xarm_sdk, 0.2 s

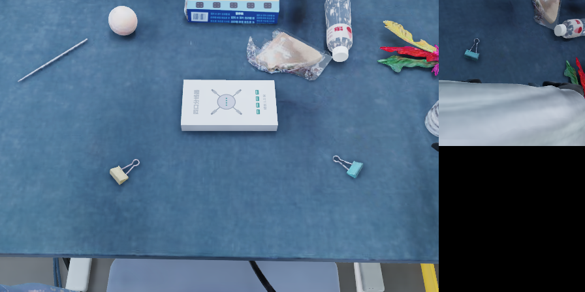R 353 -339 159, 45 48 -75, 89 -33 32, 74, tips -21 87 119, -35 149 127, -33 76 79, -49 76 68, -62 75 55. L 363 455 196, 52 -38 -76, 85 12 52, 104, tips 9 67 133, 21 161 136, 30 74 94, 41 75 75, 56 74 64. Camera -4 2 715, 47 2 -88, 5 -100 0
right.set_servo_cartesian([352.6, -339.0, 158.8, 157.1, -35.1, 83.5])
right.set_gripper_position(613)
right.move_thumb(-20.9, 87.3, 119.3)
right.move_index(-34.8, 148.9, 127.4)
right.move_middle(-33.5, 76.3, 79.4)
right.move_ring(-48.8, 76.5, 68.4)
right.move_little(-62.3, 74.9, 55.4)
left.set_servo_cartesian([363.3, 454.9, 195.6, 145.7, 22.9, 83.3])
left.set_gripper_position(850)
left.move_thumb(8.8, 66.5, 133.5)
left.move_index(21.5, 160.6, 135.8)
left.move_middle(29.7, 73.6, 94.3)
left.move_ring(41.2, 75.1, 74.9)
left.move_little(56.3, 73.6, 64.2)

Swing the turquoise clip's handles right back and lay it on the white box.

right.set_servo_cartesian([353.1, -322.1, 146.4, 159.9, -36.9, 79.7])
right.set_gripper_position(519)
right.move_thumb(-20.2, 89.4, 117.8)
right.move_index(-34.9, 146.3, 127.7)
